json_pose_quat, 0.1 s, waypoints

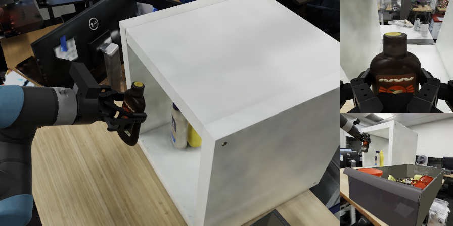R 566 50 279, 89 0 -46, 0 -100 -1, 69. Camera 348 -487 847, 35 60 -72, 86 -51 0
{"arm": {"position": [0.566, 0.050, 0.279], "rotation": [0.003, -0.856, 0.001, -0.518], "gripper": 0.069}}

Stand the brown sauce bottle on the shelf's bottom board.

{"arm": {"position": [0.581, 0.060, 0.245], "rotation": [0.015, -0.838, -0.014, -0.545], "gripper": 0.029}}
